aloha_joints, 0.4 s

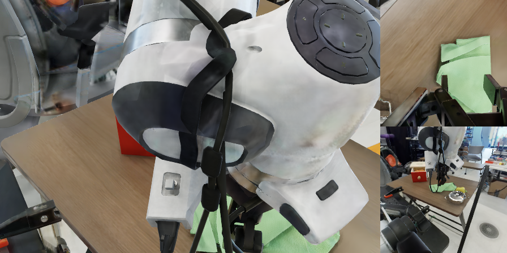R joints -38 30 32 -129 24 154 0, 548 11 82, 9 43 -90, 50 76 42, 51. Camera 308 -349 527, 36 72 -59, 89 -45 0
[-0.672, 0.530, 0.557, -2.246, 0.417, 2.696, -0.007, 0.57]

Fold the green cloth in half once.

[-0.743, 0.315, 0.599, -2.271, 0.462, 2.498, 0.001, 0.56]
